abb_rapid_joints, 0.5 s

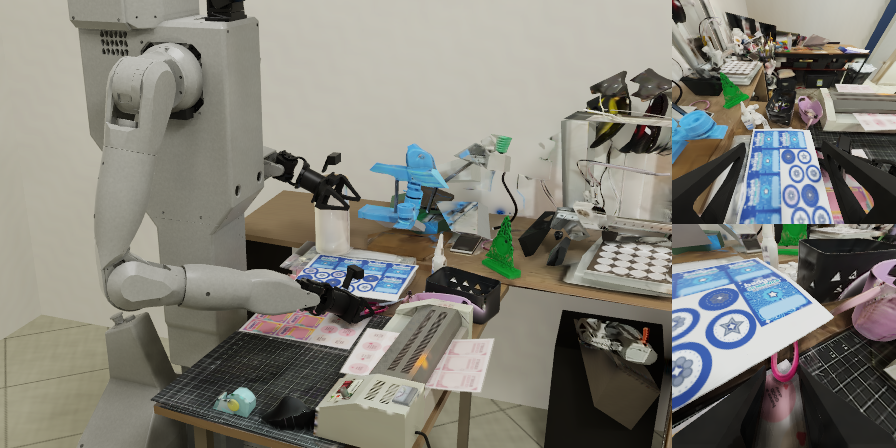R joints 4 -19 44 92 -5 -13 14, 403 115 14, 48 75 -46, 84 -54 -1, 38. L joints -52 4 4 -143 6 22 1, 319 240 264, 93 -3 -37, -3 -100 1, 89. Camera 955 -1659 933, -32 88 -34, 94 34 0
T_ROB_R: MoveAbsJ [4.4,-19.5,43.8,92.4,-4.7,-12.9,14.1], vmax, fine, tool0;
T_ROB_R: g_MoveTo 37.8;
T_ROB_L: MoveAbsJ [-52.4,4.2,4.3,-143.0,6.2,22.5,0.8], vmax, fine, tool0;
T_ROB_L: g_MoveTo 89.4;

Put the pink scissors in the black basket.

T_ROB_R: MoveAbsJ [4.7,-20.0,43.8,92.9,-4.5,-13.1,13.9], vmax, fine, tool0;
T_ROB_R: g_MoveTo 25.2;
T_ROB_L: g_MoveTo 89.1;
